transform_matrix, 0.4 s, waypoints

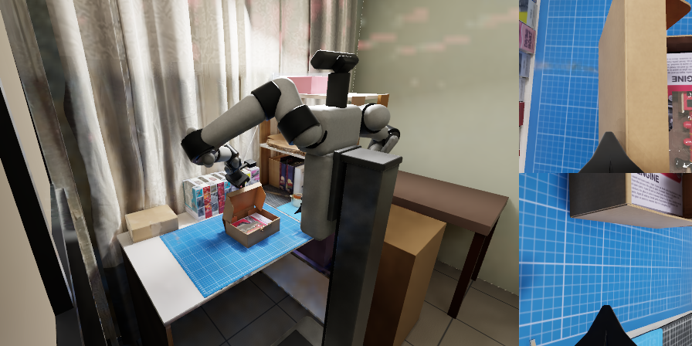R 250 -170 88, 63 45 -63, 70 0 71, 0. L 431 14 208, 18 -50 -85, -98 -4 -18, 0. Camera -440 664 679, 71 -62 -34, -66 -76 0
right matrix: -0.322 0.704 0.633 0.250 0.893 0.004 0.449 -0.170 0.314 0.710 -0.630 0.088; gripper: 0.000
left matrix: -0.058 -0.982 0.177 0.431 -0.867 -0.039 -0.497 0.014 0.495 -0.182 -0.850 0.208; gripper: 0.000

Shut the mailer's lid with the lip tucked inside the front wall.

right matrix: -0.321 0.704 0.633 0.250 0.893 0.003 0.449 -0.170 0.314 0.710 -0.630 0.088
left matrix: -0.042 -0.983 0.176 0.376 -0.871 -0.050 -0.488 0.016 0.489 -0.174 -0.855 0.193
